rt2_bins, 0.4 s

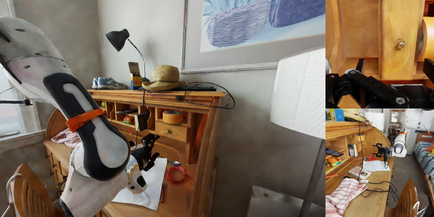R 674 -295 163, 100 9 -2, 2 -1 100, 88. Camera 318 -598 435, 77 61 -19, 62 -79 1

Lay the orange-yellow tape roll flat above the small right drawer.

0 118 128 114 128 128 128 0
